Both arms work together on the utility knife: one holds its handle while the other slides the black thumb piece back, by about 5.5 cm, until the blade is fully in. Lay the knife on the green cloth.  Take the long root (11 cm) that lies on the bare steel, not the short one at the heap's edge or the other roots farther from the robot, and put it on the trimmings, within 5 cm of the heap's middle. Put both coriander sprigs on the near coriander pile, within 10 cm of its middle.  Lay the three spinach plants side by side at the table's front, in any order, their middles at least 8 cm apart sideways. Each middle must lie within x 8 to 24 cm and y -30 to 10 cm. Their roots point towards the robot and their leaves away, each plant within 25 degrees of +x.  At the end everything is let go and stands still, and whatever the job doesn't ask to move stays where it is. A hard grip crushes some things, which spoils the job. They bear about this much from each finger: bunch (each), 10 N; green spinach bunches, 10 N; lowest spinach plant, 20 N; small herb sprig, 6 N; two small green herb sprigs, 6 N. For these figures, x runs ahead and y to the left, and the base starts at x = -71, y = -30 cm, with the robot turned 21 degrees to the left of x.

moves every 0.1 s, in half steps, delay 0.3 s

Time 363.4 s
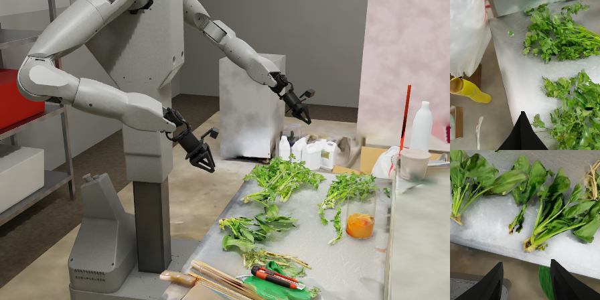C520 R488665667564577496494499400043e354585647 L589662790560570462445501416000e483584881 E483566

hold
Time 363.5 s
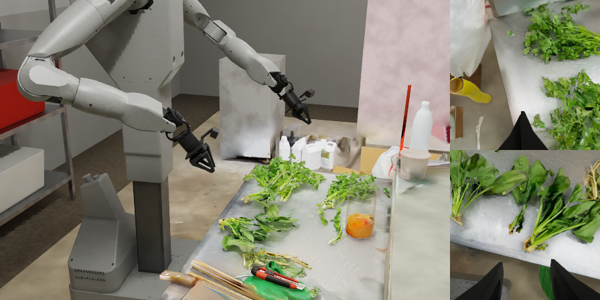C520 R488665667564577496494499400043e354585647 L589662790560570462445501416000e483584881 E483566

done
